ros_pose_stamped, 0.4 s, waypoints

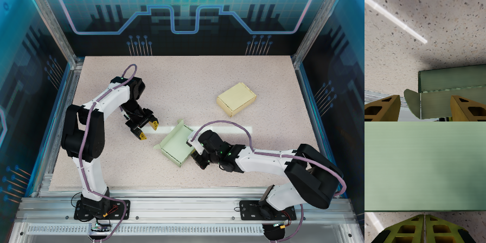R 213 -41 39, 39 49 -78, 78 -63 0, 0. L 284 143 81, -27 -38 -88, 72 -69 7, 47. Camera -167 7 946, 50 0 -86, 0 -100 0
right_pose: {position: {x: 0.2130, y: -0.0415, z: 0.0390}, orientation: {x: -0.850, y: -0.407, z: -0.301, w: 0.144}}
right_gripper: {position: 0.0000}
left_pose: {position: {x: 0.2836, y: 0.1428, z: 0.0814}, orientation: {x: 0.897, y: 0.370, z: -0.205, w: 0.126}}
left_gripper: {position: 0.0474}

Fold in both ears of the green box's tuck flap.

right_pose: {position: {x: 0.2133, y: -0.0411, z: 0.0394}, orientation: {x: -0.851, y: -0.405, z: -0.302, w: 0.143}}
left_pose: {position: {x: 0.2696, y: 0.1367, z: 0.0574}, orientation: {x: 0.870, y: 0.415, z: -0.243, w: 0.112}}
left_gripper: {position: 0.0481}
